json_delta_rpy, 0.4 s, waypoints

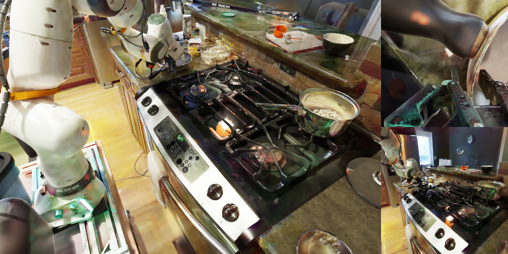R 555 460 233, 35 37 -86, 35 80 48, 33. Camera 128 -516 802, 35 65 -68, 88 -47 0

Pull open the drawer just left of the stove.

{"arm": {"position": {"x": -47.8, "y": -30.9, "z": 71.5}, "rotation": {"roll": -5.1, "pitch": -2.2, "yaw": 7.2}, "grip": 0.38}}
